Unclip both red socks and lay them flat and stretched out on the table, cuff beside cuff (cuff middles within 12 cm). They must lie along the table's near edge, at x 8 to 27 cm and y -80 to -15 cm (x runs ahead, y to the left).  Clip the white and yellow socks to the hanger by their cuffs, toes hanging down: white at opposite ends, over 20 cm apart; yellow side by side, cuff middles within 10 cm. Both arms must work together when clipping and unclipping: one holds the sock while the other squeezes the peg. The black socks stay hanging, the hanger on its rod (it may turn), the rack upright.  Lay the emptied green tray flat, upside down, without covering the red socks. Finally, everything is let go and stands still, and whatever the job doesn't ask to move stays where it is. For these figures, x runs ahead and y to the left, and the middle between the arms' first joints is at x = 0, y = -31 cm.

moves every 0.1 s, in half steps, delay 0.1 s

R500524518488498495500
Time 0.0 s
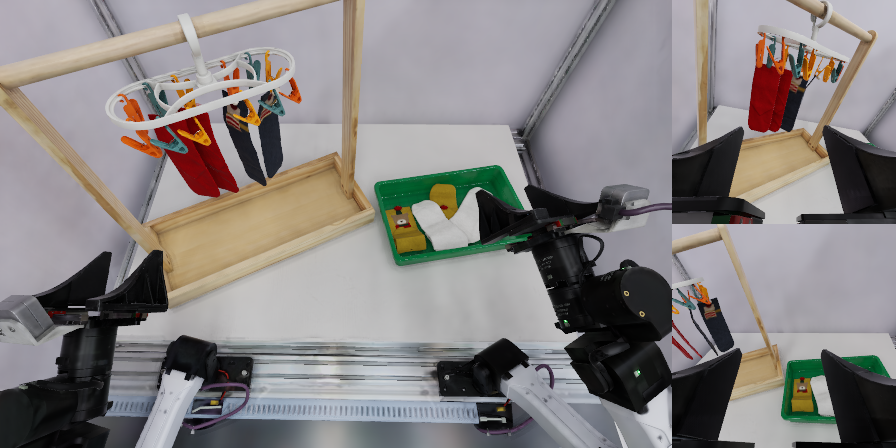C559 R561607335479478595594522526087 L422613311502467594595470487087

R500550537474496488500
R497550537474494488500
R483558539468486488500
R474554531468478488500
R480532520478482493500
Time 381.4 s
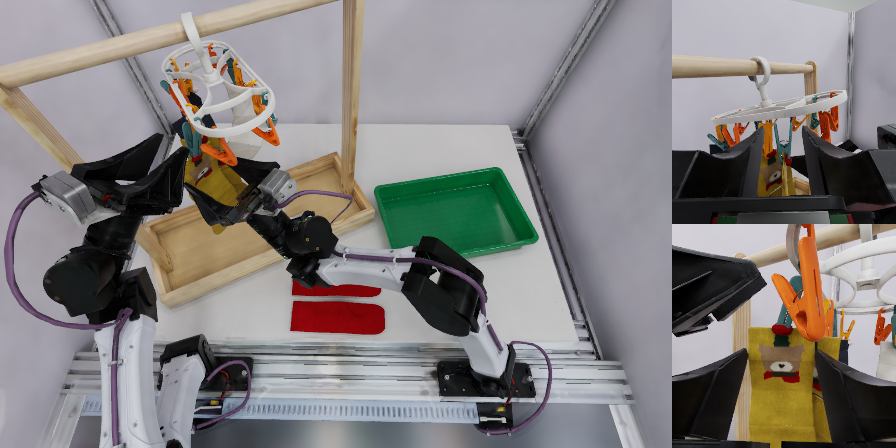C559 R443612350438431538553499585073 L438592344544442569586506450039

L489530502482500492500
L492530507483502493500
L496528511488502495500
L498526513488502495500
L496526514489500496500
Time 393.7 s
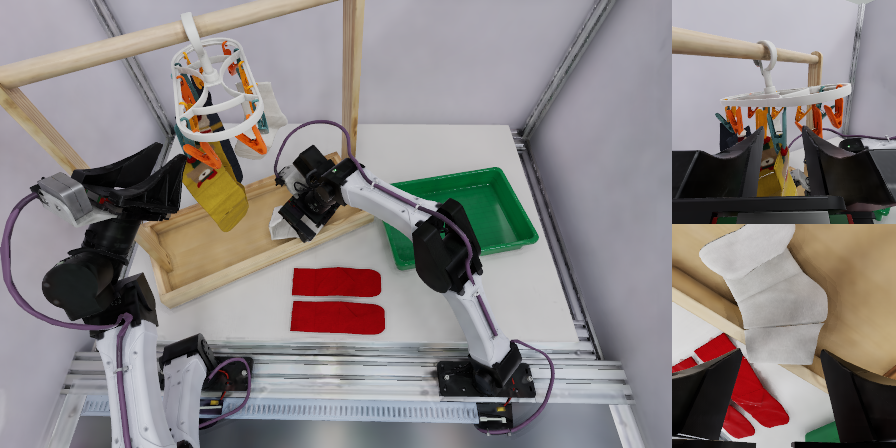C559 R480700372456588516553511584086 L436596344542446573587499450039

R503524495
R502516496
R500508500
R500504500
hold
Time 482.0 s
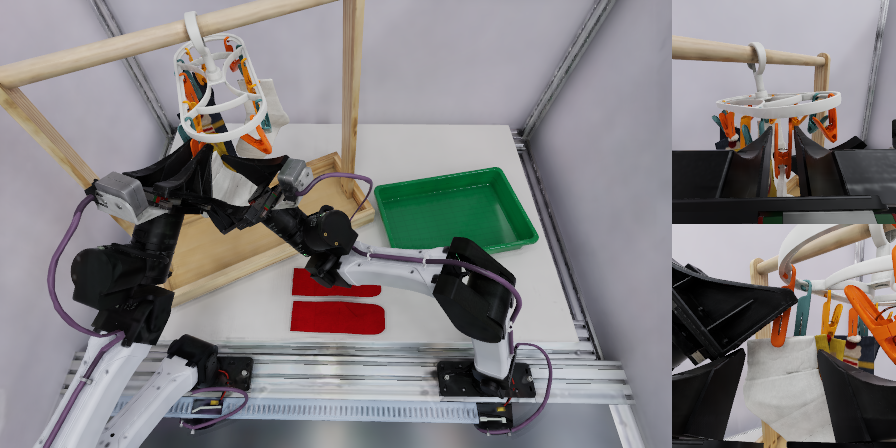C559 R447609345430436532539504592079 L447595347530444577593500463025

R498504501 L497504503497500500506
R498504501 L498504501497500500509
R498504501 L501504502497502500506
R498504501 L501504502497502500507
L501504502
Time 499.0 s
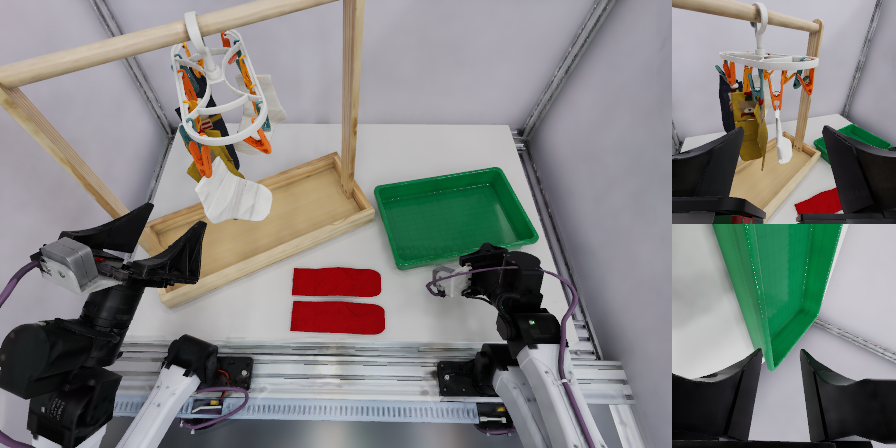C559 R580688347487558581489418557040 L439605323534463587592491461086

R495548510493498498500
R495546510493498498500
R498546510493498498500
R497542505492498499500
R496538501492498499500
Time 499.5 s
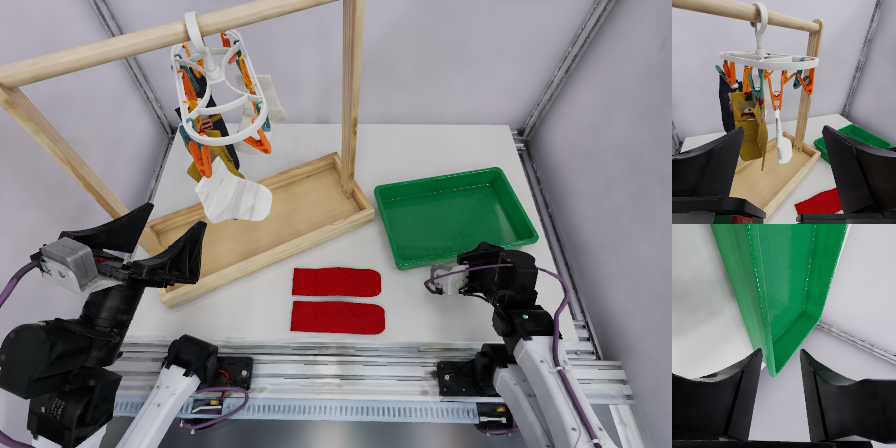C559 R580691349487558581489418557040 L439605323534463587592491461086

R497534497493498498500
R499534496493498498500
R498536494492498499500
R498538494489498499500
R498532494490500498500
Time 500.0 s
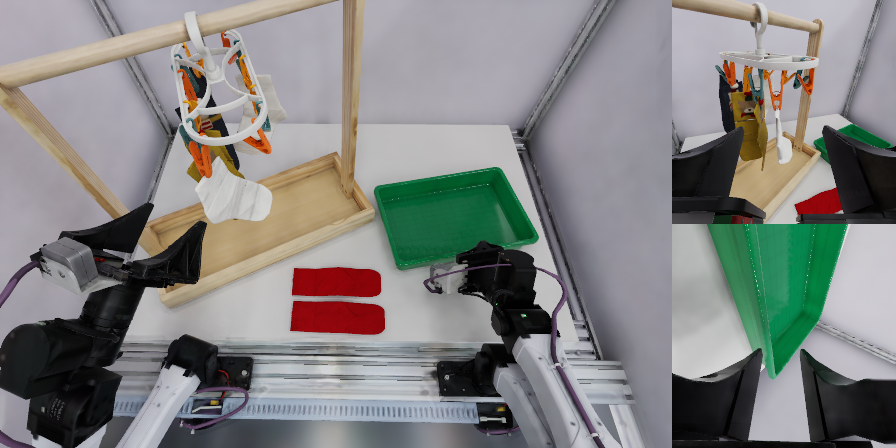C559 R580693349487558580489419557040 L439605323534463587592491461086

R499520496494500500500
R499508498
hold
R501496502
hold
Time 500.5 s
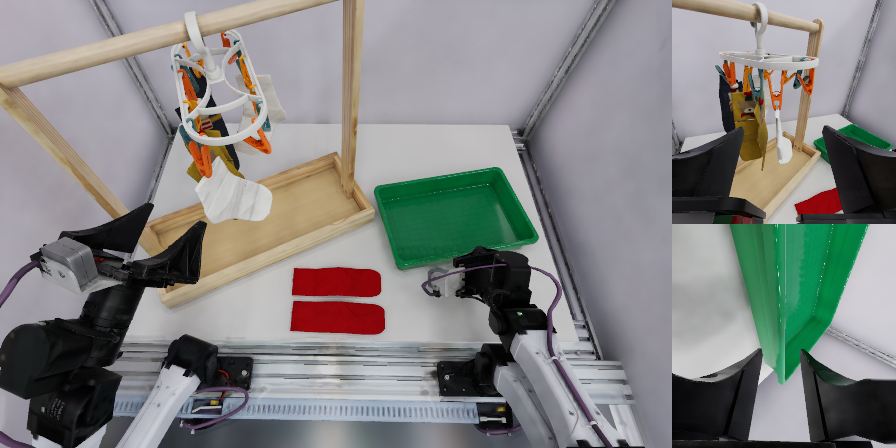C559 R580696349487561578488421560040 L439605323534463587592491461086

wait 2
R498504507
R496510514
R494514521
R493520522
R494516521
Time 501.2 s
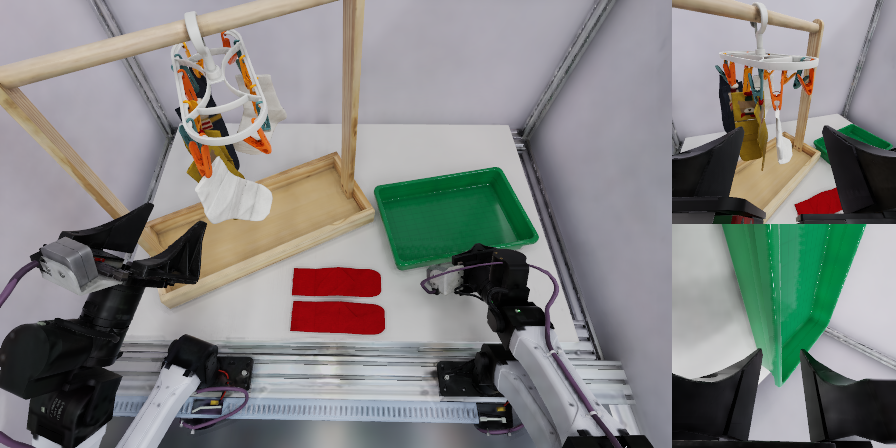C559 R579697351487561578487421560040 L439605323534463587592491461086

R496510522
R497502521
R497502521
R494506518
R494508518
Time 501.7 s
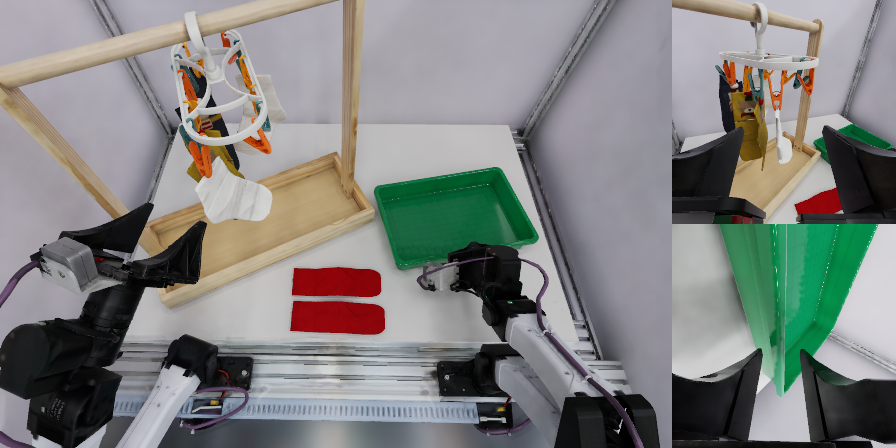C559 R578700354487562578487421560040 L439605323534463587592491461086

R495506512
R499502508501502502460
R500498506501502502460
R500500503501502502474
R500498503501500502485
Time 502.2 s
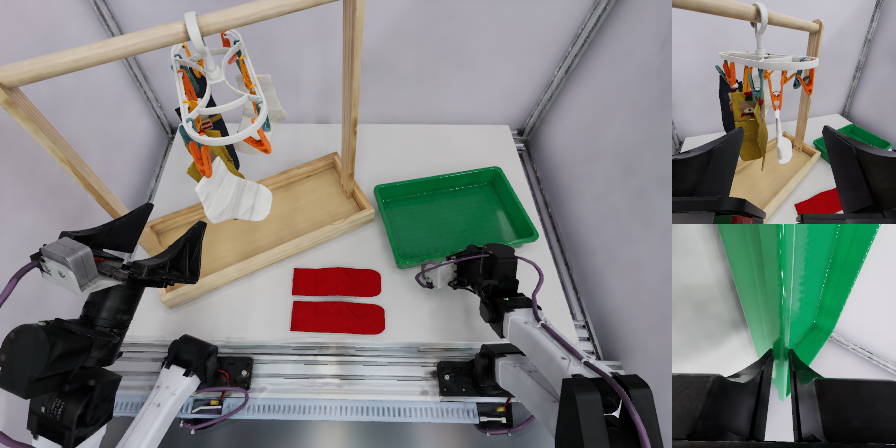C559 R578701355487562578488421560015 L439605323534463587592491461086

R500498503501500502485
R498498501501500502485
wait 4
R498478510497500500490
R497458518494500500490
R495438528492500499490
R493422535490500498490
R491412542490502498490
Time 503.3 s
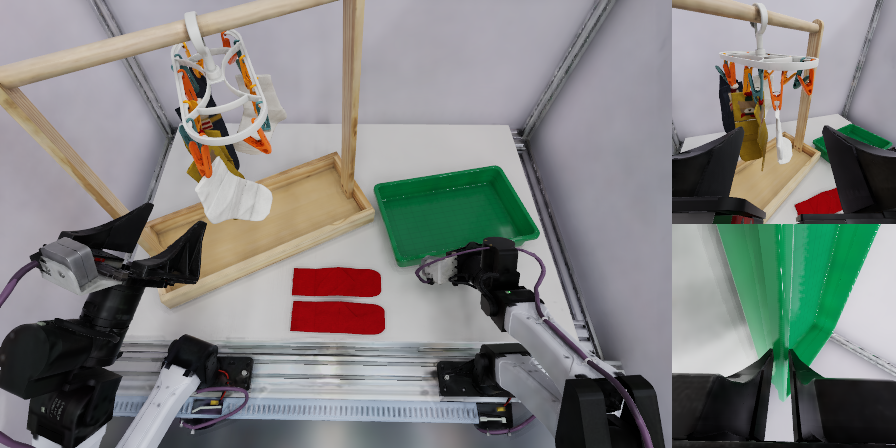C559 R578698357488566574488425565015 L439605323534463587592491461086

R491402550493502498490
R490392562495502497490
R491386569495504497490
R492380570495504497490
R493380565492506497490
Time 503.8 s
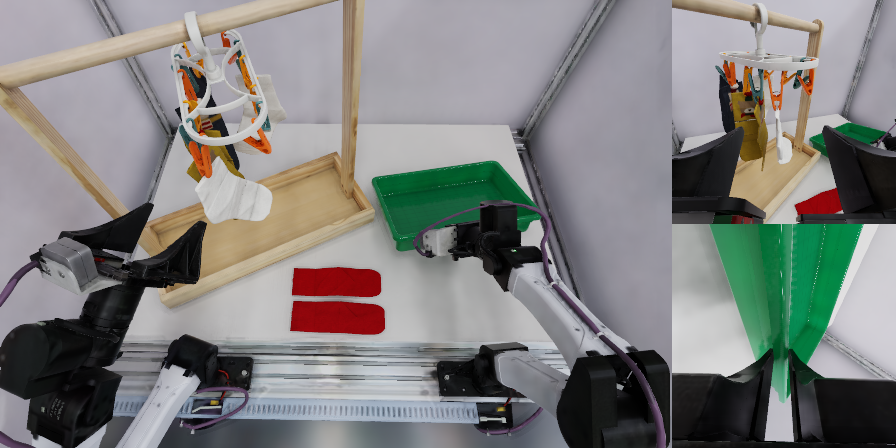C559 R575684367489574566488433573015 L439605323534463587592491461086

R497378548489508496490
R498378531485510495490
R502372517485510495490
R504368507485512495490
R506368500485512495490
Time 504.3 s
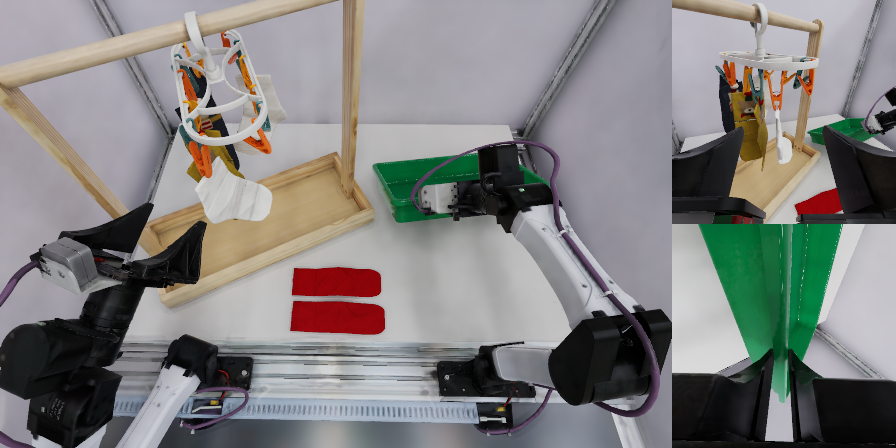C559 R574667375492580559490440580014 L439605323534463587592491461086

R508374493482514494490
R506378489479512494490
R508382485478514493490
R510416478483510493490
R511450470489506494490
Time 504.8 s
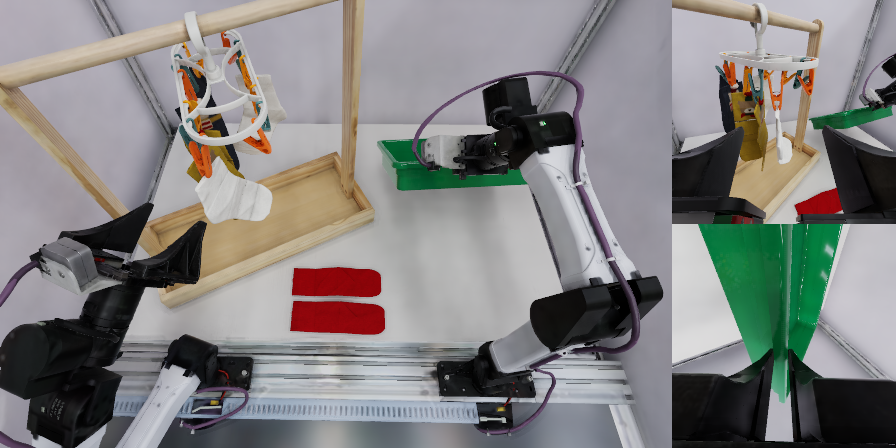C559 R573643380497586551496449586014 L439605323534463587592491461086

R514480461492504494490
R512484468495502494490
R510476484
R509470492506500495490
R507468496507500496490
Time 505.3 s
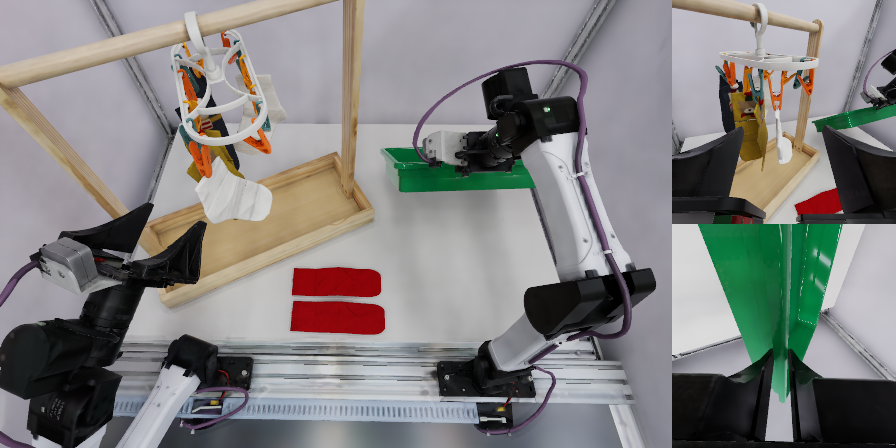C559 R574644376499590544497456590014 L439605323534463587592491461086

R506470498509500498490
R503480500507500499490
R502490499
R500492497
R499492498
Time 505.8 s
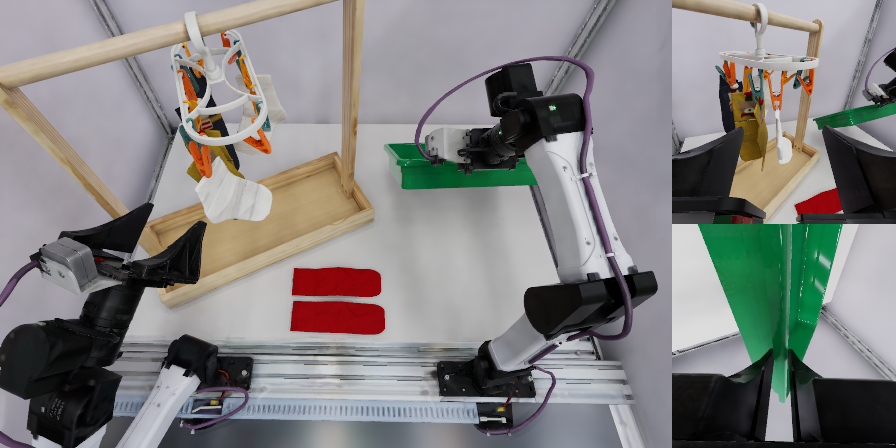C559 R575642376500589546497454589014 L439605323534463587592491461086

R499492498
R499494498
R500496500
hold
hold
R500502503
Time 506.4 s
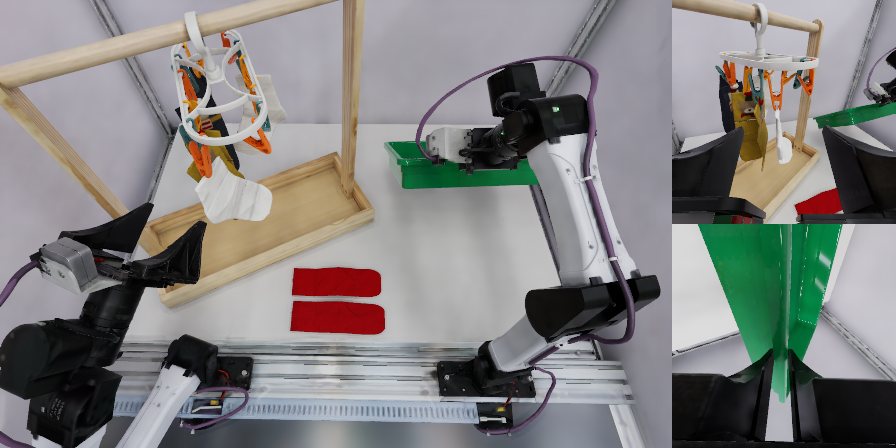C559 R575640375500588547497453588014 L439605323534463587592491461086

R500504503
R500504503
R500502503
R500504503
R500502503
R500504503
R500502503
R500502503499516508490
R500504503499534520490
R500504503497564537490
R498502504498588549490
R500508503496608562490
R499518496491618569490
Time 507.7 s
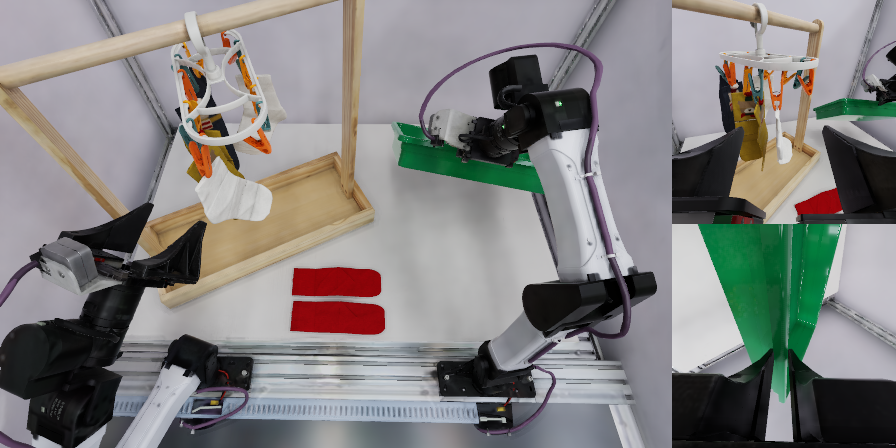C559 R574638377499586551532452581014 L439605323534463587592491461086

R502522490487628577490
R501522489487632580490
R497520487487634583490
R491520487488636584490
R490518488490636586490
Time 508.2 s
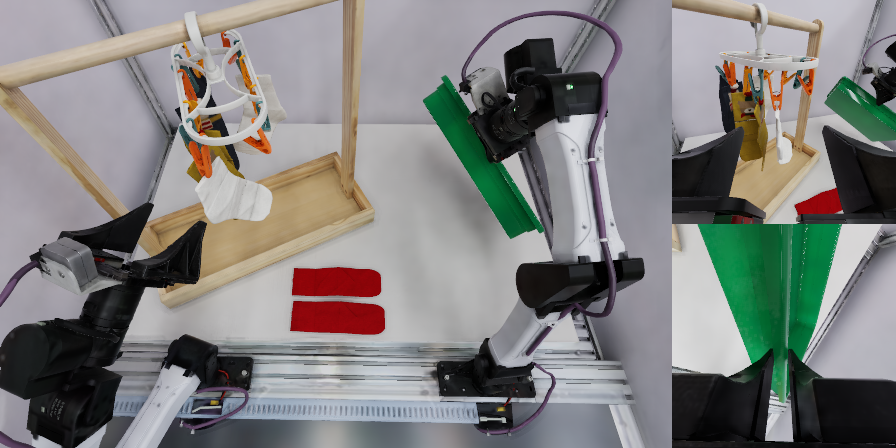C559 R576638377500586552589476539014 L439605323534463587592491461086

R486518491490636586490
R486516493491636587490
R485514495491636587490
R485514495491634587490
R486506493495632586490
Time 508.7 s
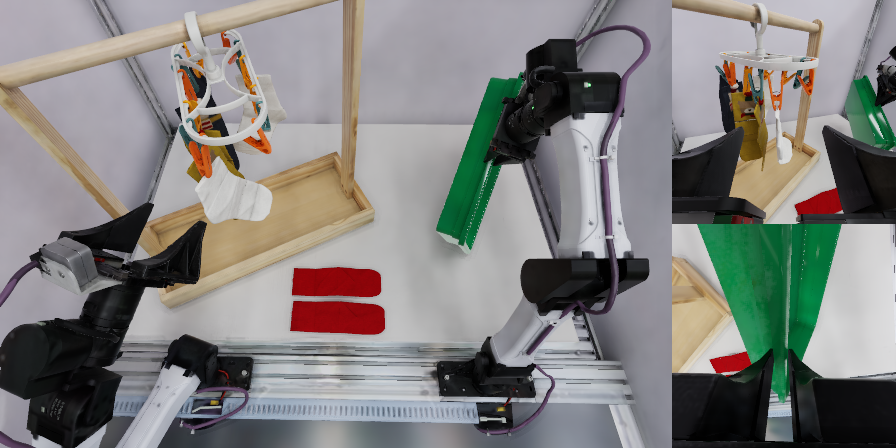C559 R577642376502588548586523455014 L439605323534463587592491461086

R486494496500598564490
R487486498503562543490
R486486502504532526490
R489494502502516517490
R490498498499510514490
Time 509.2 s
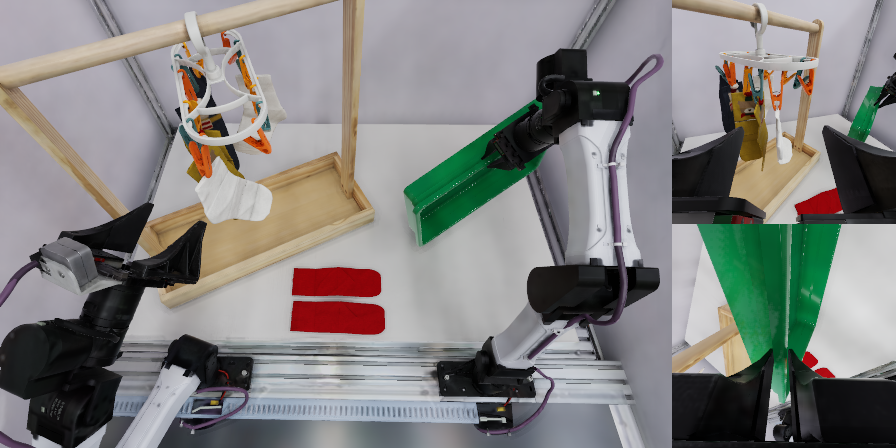C559 R576641375502587549555540427014 L439605323534463587592491461086

R490500495498506513490
R492500494498504510490
R496502493498502507490
R499502493
R500500494
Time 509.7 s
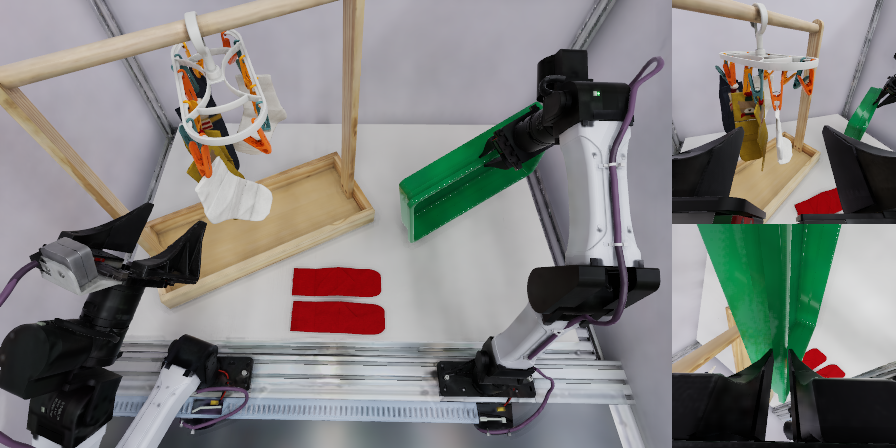C559 R575641375499587549550543425014 L439605323534463587592491461086

hold
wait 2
R500500497499530517490
R500500497498560534490
R500500497499574541490
R500496503500576543490
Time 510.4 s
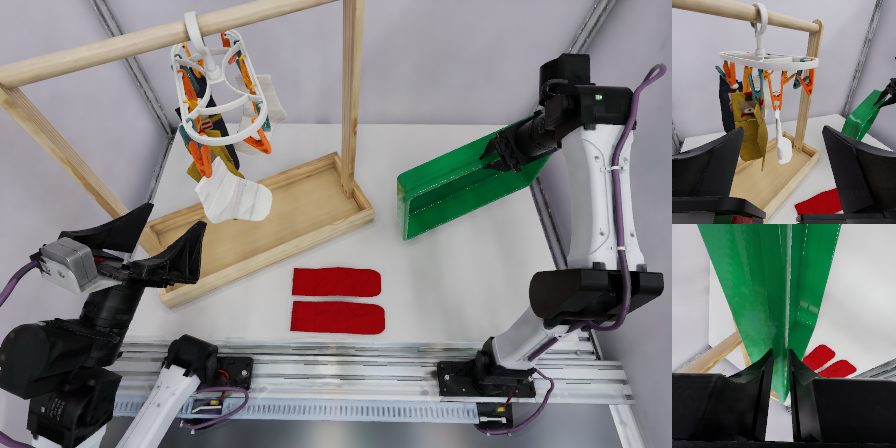C559 R575642374499588548536545418014 L439605323534463587592491461086

R499494511502554530490
R499496517503534519490
R500500518504518510490
R500502516502510506490
R501504513
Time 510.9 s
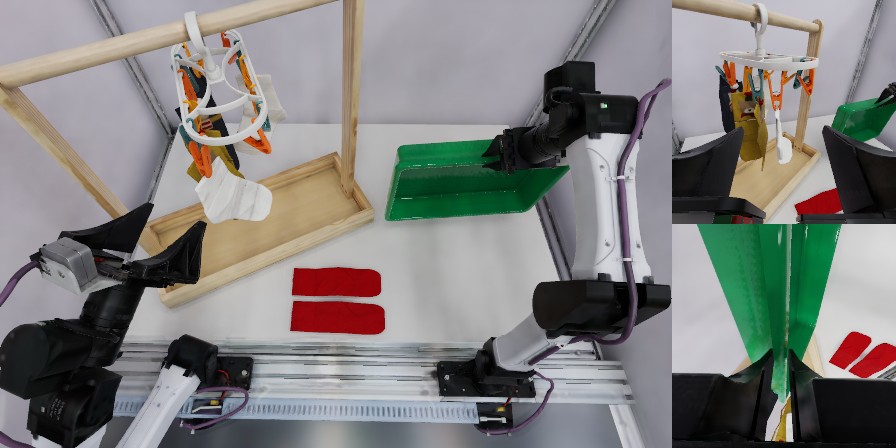C559 R575641373499588548506548412014 L439605323534463587592491461086

R501502510
R501504510
R501504507
R500504506
hold
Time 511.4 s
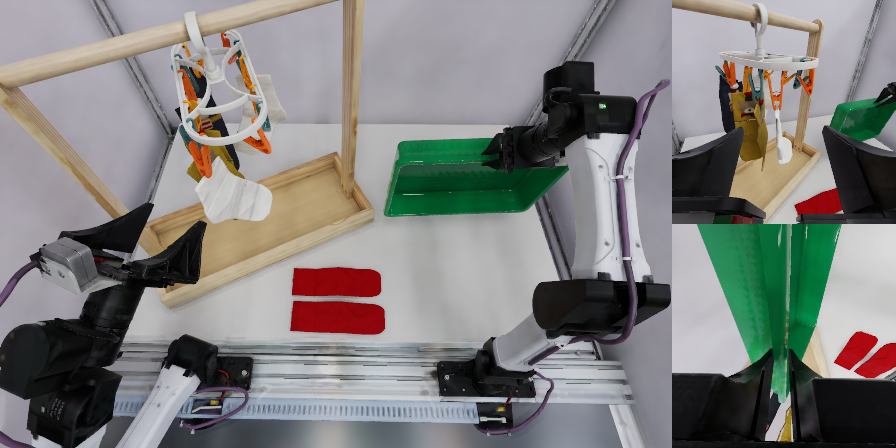C559 R575641374499587549503549413014 L439605323534463587592491461086

hold
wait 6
R504514529513498499490
R506526556527496500490
R506522556528496499490
R508504570543496500490
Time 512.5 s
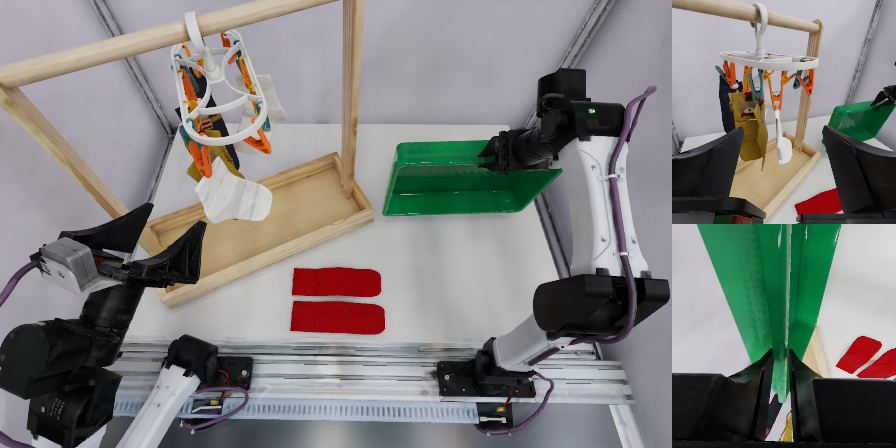C559 R575647378498587549503549413014 L439605323534463587592491461086

R508480586557496498490
R506470574554496498490
R508472583557496498490
R508470591561496497490
R506466577556496497490
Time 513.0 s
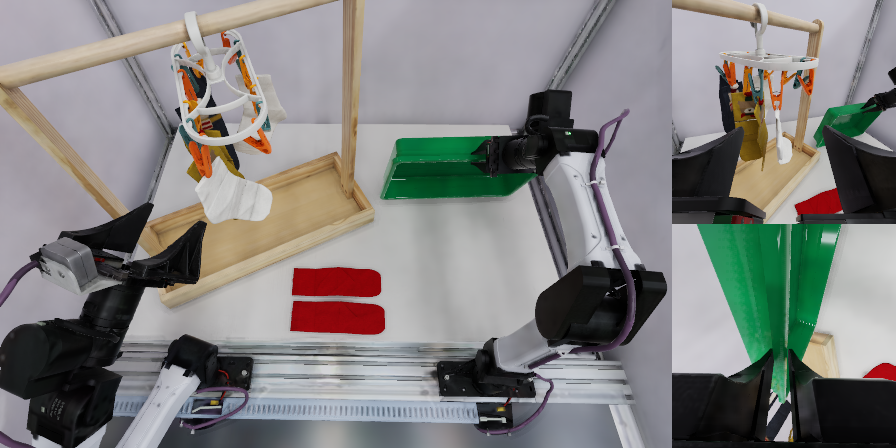C559 R576656390497576565502565424014 L439605323534463587592491461086

R508468570556496497490
R507464566560496499490
R507478544560496499490
R506488522557496498490
R503494497550496499490
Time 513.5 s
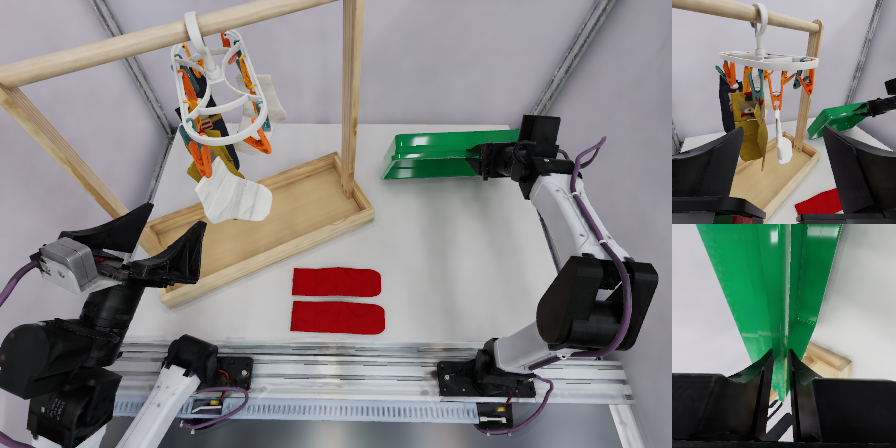C559 R578664398496560580503580440014 L439605323534463587592491461086

R502502487544498499490
R503508479541500499490
R503516473538500498490
R507522465536500498490
R508528461533500498490
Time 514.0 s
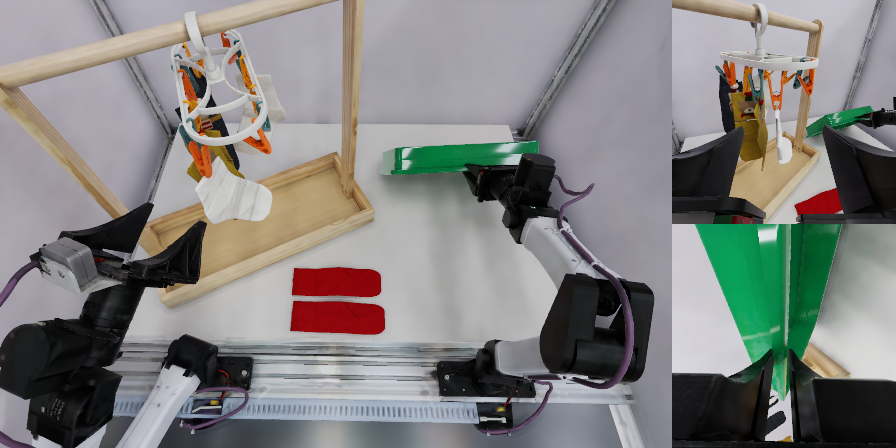C559 R578670392494542591503591458014 L439605323534463587592491461086

R506534458528500499490
R506540455523502499490
R506546455516502500490
R507550457511502498490
R507560457
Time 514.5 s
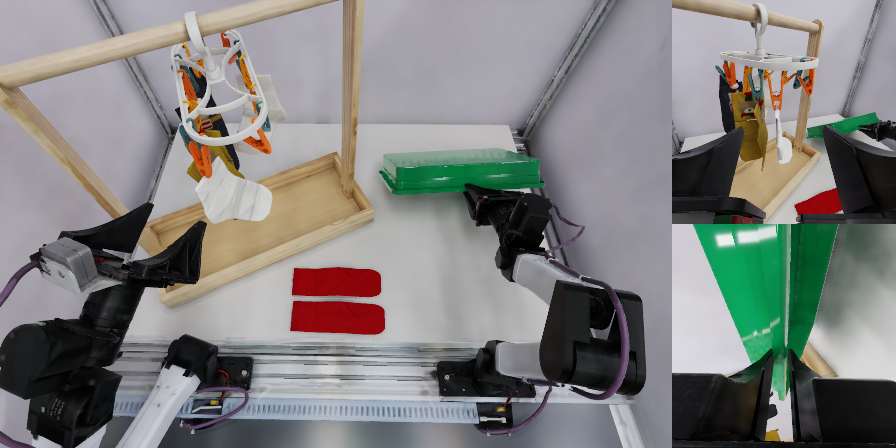C559 R578678383494528596503596472014 L439605323534463587592491461086

R506570458499502498490
R506580461490502498490
R504590462483502499490
R505598464477502498490
R505604464475502498490
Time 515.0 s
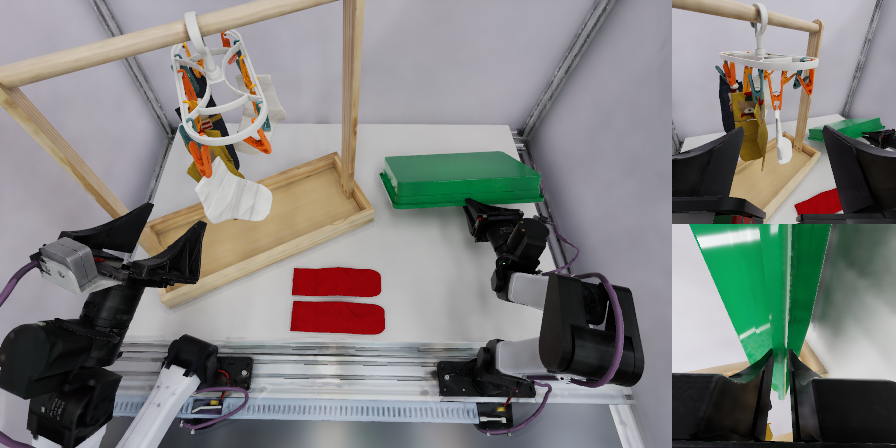C559 R579683378494522597502597478014 L439605323534463587592491461086

R504612465472502498490
R505604466473502497490
R504572478482502497490
R505552485489502496490
R504556483486502496490
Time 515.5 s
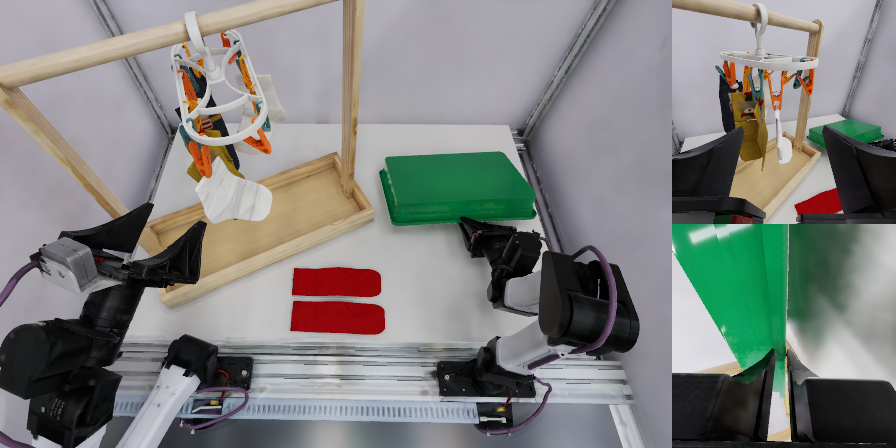C559 R579696374493531595502595469011 L439605323534463587592491461086

R504560480486502496490
R504558480483502496490
R503562479482502497490
R502564477479502497490
R502568475479502497490
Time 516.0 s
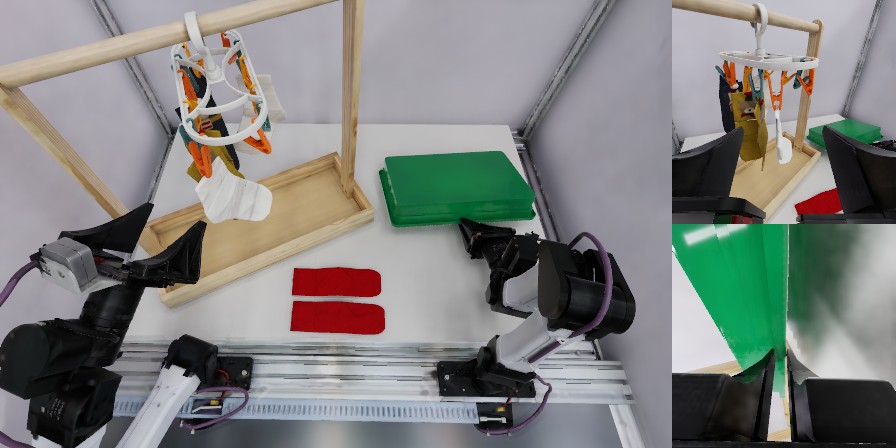C559 R579698374493529596502596472011 L439605323534463587592491461086

R502572472476504497490
R502576472476504497490
R502574472473504497490
R503572473473504497490
R503568473472504498490
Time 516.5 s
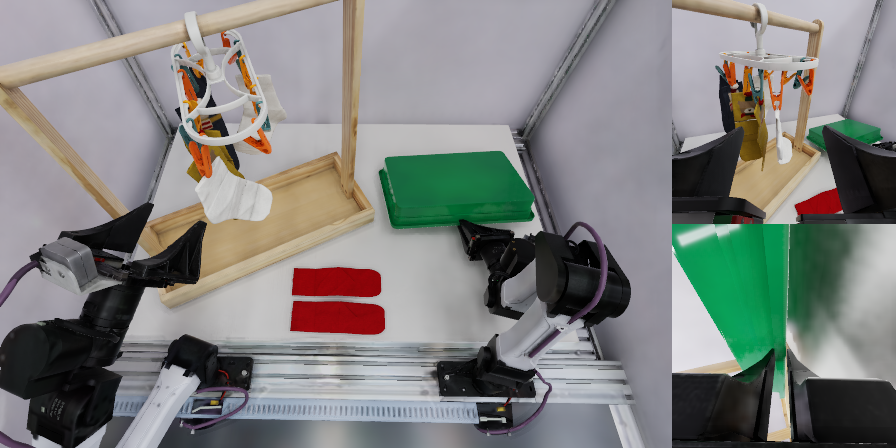C559 R579699374493527596503596473011 L439605323534463587592491461087

R503568473472504498490
R503568473472502498490
R503568473472502498490
R502566475473502497490
R503560476475504498490
R503550479477504498490
R503538485482504497490
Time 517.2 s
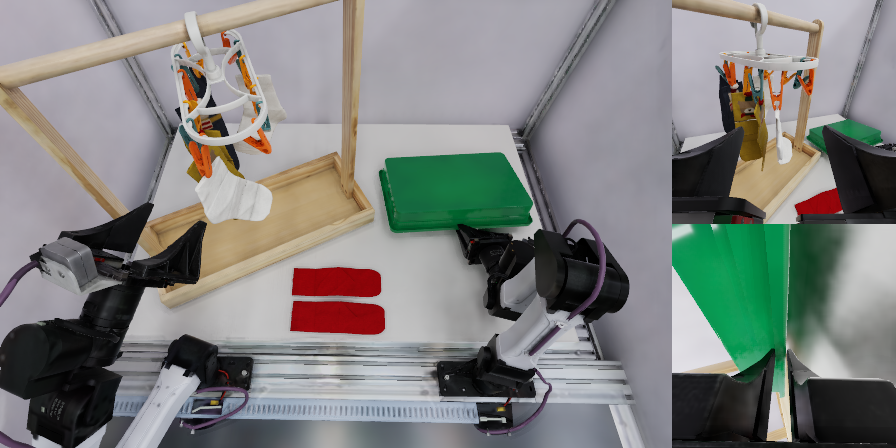C559 R579704372493533594503594467012 L439605323534463587592491461087

R503526492487502498490
R503514497493502498490
hold
R503494503
R502492506
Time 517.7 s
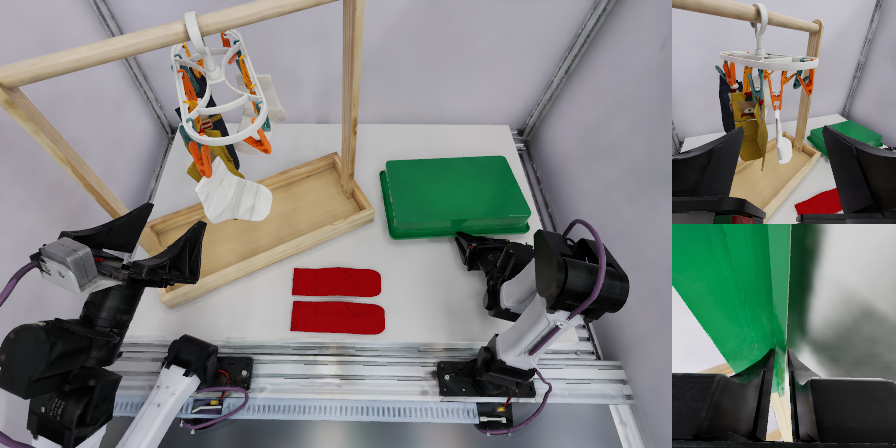C559 R579709370494540591503592460013 L439605323534463587592491461087

R501488507
R501486507
R501486507506500500490
R501486507506500500490
R501486507506500500490
R501486507506500500490
R501486507506500500490
R501486507506500500490
R500488506
R501488507
R500488506
R500488506506500500528
R500488506506500500528
R500488506506500500524
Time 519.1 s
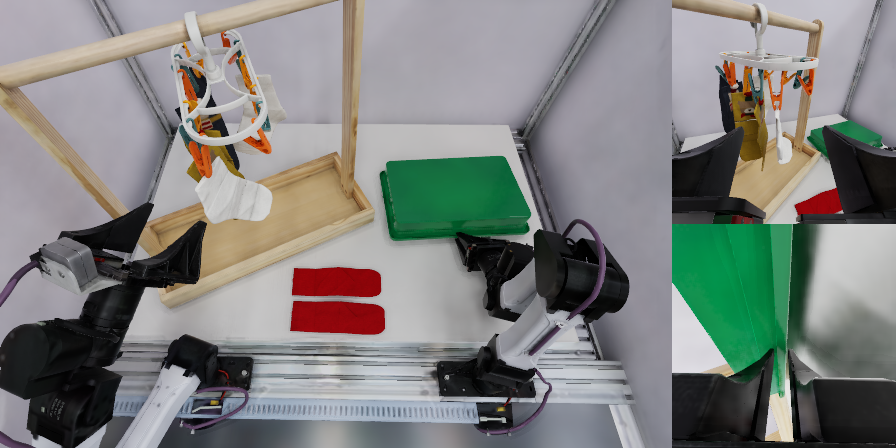C559 R580710369495541591504591459026 L439605323534463587592491461087

R497486505507498502500
R495488504505498503500
R494492502
R493496501
R496496477491498502500
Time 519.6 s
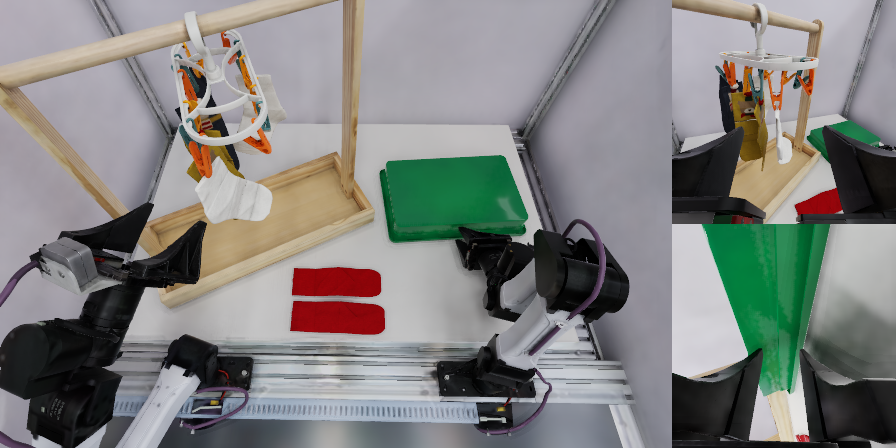C559 R580708370497539592504592461039 L439605323534463587592491461087

R500496455483498502500
R499482435469496498500
R497486418454494495500
R489494411437488491500
R488498413424486489500
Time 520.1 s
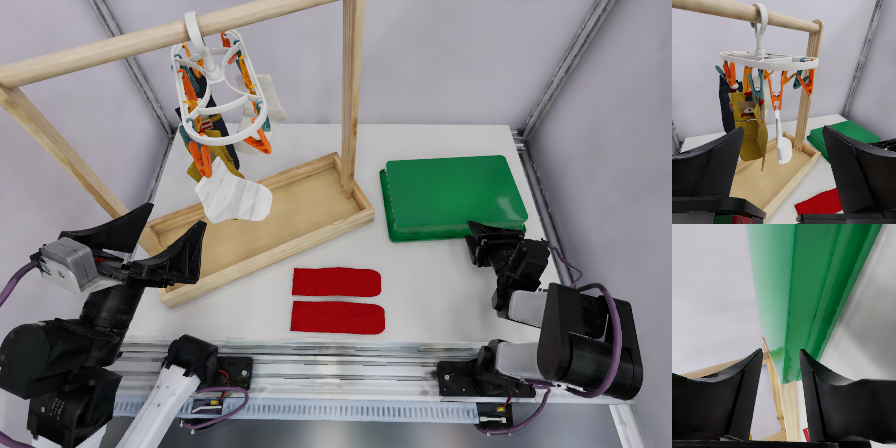C559 R582692366499537593509593463039 L439605323534463587592491461087

R487492424420480484515
R487476427422476478515
R485454437428472472527
R486448444434468467517
R485456449436466466528
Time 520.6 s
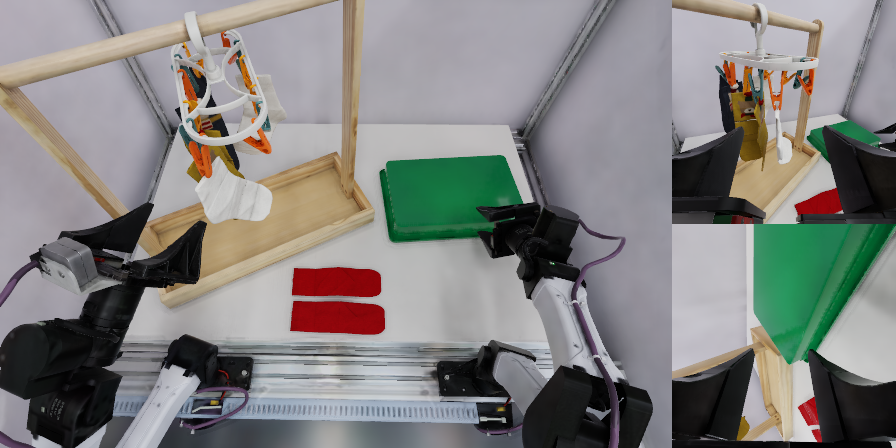C559 R582673363498557582527580446069 L439605323534463587592491461087

R486466451436466466517
R491502453445476476512
R494528450457484484500
R496550450464492492500
R497548460470494497500
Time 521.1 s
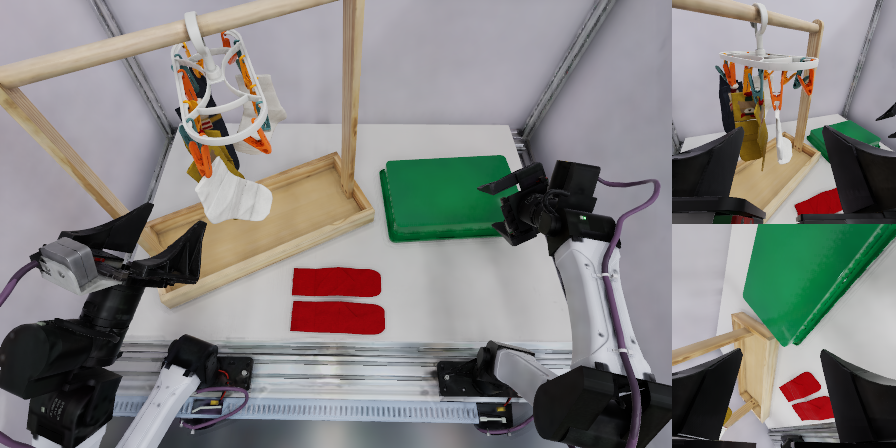C559 R581664361497571571545564438086 L439605323534463587592491461087

R496538471477496498500
R497532479480496499500
R498526483483498499500
R498518489489498499500
R498506494
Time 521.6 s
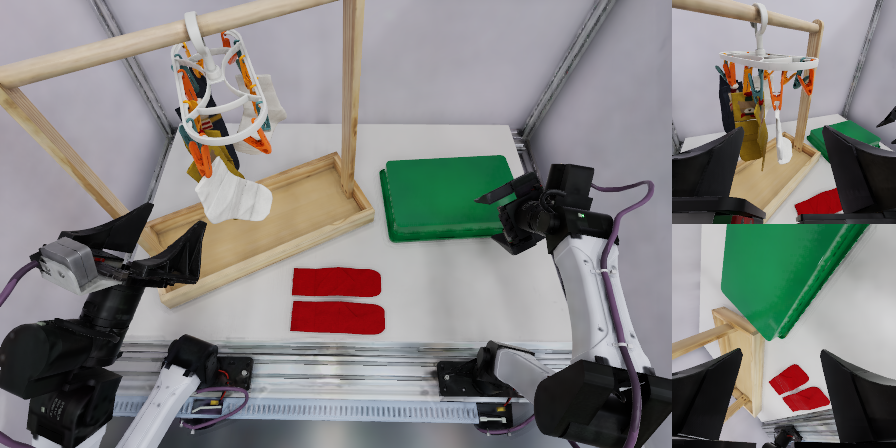C559 R581669358496577564546558433086 L439605323534463587592491461087

hold
R500494503
R500494503
R500494503
R500494503
R500494503
R500494503
R500494503
R500496503
R500496503
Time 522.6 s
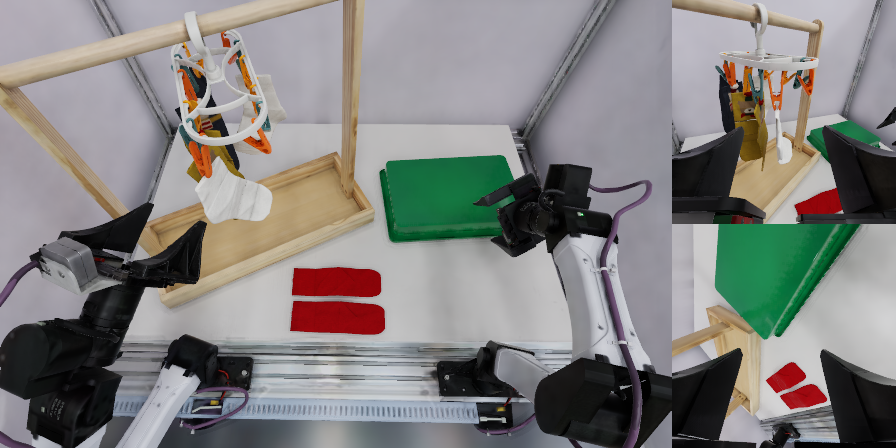C559 R581669357496578562547557432086 L439605323534463587592491461087

hold
hold
hold
hold
hold
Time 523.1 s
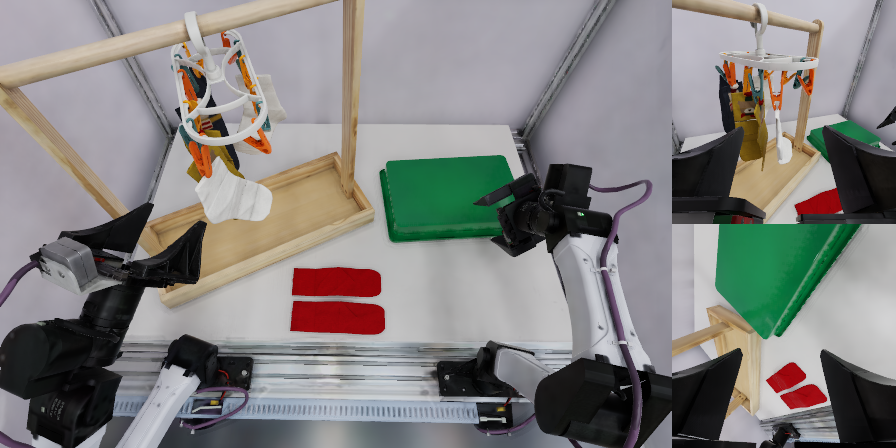C559 R580669357496578563547557432086 L439605323534463587592491461087

hold
hold
hold
hold
hold
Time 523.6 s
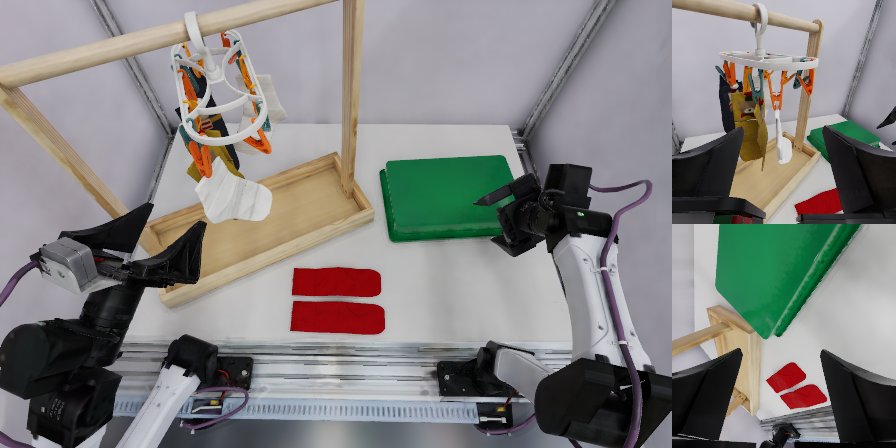C559 R580669357496578563547557432086 L439605323534463587592491461087

done
